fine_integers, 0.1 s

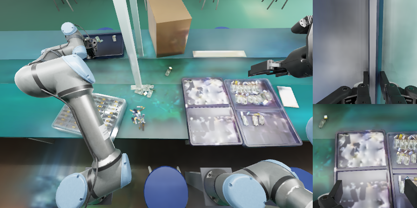R 369 -362 418, 46 0 -89, -1 -100 -1, 88. L 882 516 32, 32 3 -95, -94 -9 -32, 19. Camera 77 -2 766, 45 1 -89, 0 -100 -1
36867,-36185,41799,-30482,146,-7365,8759,88222,51603,3183,-21372,19389,-3230,1883

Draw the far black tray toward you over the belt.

36869,-36187,41801,-30483,146,-7366,8760,86779,51794,3675,-21322,19338,-3281,0
